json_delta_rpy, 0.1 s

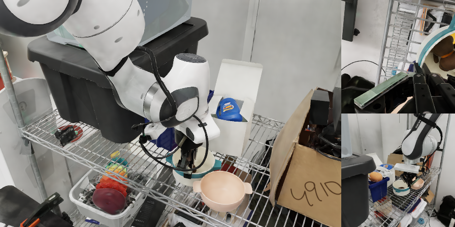R 625 -68 56, 0 -1 -100, 96 29 -1, 5. Camera 84 -394 672, 68 48 -55, 58 -81 0

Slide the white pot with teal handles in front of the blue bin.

{"arm": {"grip": 0.00}}
